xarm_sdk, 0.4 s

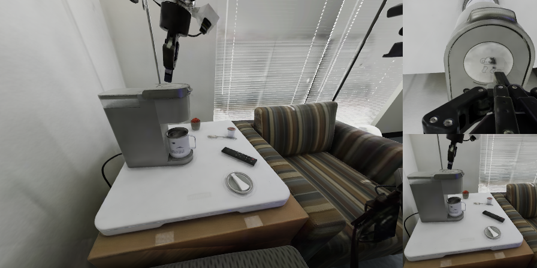R 780 202 330, 17 21 -96, -79 61 -1, 0. Camera 393 409 375, 65 -57 -50, -67 -75 -2
arm.set_servo_cartesian([779.6, 202.0, 330.0, -179.7, 15.8, -127.8])
arm.set_gripper_position(3)

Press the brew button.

arm.set_servo_cartesian([786.8, 192.9, 315.8, -180.0, 14.8, -129.6])
arm.set_gripper_position(0)
